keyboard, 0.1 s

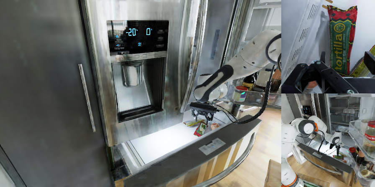R 415 602 773, 7 100 -7, -80 10 59, 68. Camera 747, -1 43 90, 100 2 0

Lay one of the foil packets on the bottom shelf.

> f3 x1
